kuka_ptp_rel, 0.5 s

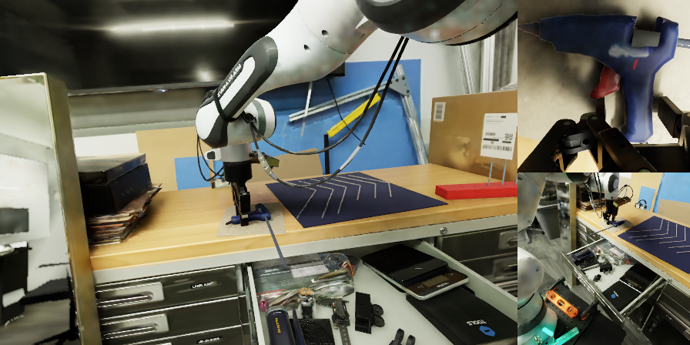R joints 16 45 0 -75 0 121 -71, 714 201 15, 0 0 -100, -100 6 0, 51. Camera 73 357 298, 92 -31 -23, -33 -94 -7

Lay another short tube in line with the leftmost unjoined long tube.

PTP_REL {A1 0.15, A2 -1.92, A3 -0.14, A4 0.77, A5 0.16, A6 -2.64, A7 -0.07}
GRIP(50.7)
